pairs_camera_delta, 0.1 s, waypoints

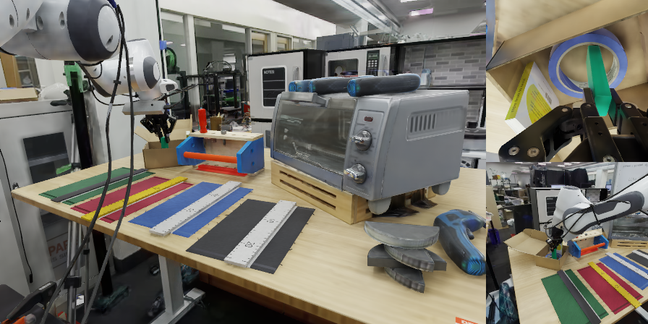R -284 -83 1119, 11 81 57, -98 -2 20, 15. Camera 305, -5 -96 -28

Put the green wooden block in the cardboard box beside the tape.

position x=+6 y=+2 z=+7 rotation rx=+1.6 ry=+1.9 rz=-0.5 grip=-15
